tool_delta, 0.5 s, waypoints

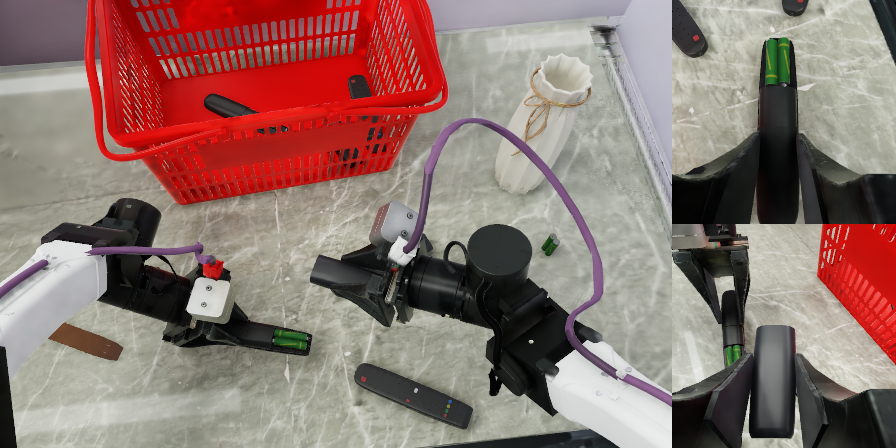R 7 670 268, -92 19 34, 33 -5 94, 34. L -133 792 240, 85 51 -15, -17 0 -99, 32. Camera 870, 0 90 44, 100 0 0

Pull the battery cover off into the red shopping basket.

R553611501461484519466 L473505522499505501468
